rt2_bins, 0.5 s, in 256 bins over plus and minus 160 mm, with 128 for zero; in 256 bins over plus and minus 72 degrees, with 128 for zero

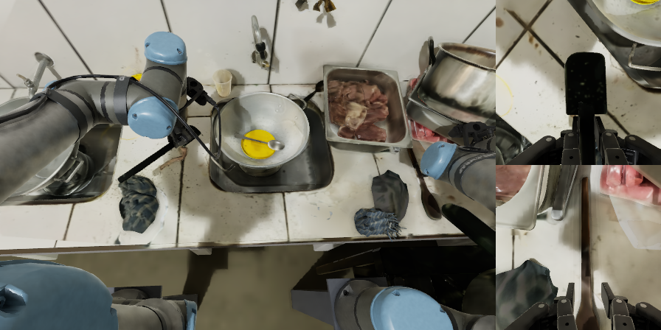R 362 -581 209, 20 0 -98, 0 -100 0, 37. L 457 194 276, -4 17 -98, -66 -74 -10, 21. Camera 68 2 901, 44 -3 -90, -3 -100 1

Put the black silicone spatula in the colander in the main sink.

0 128 128 128 128 128 128 150 161 30 110 131 133 105 255
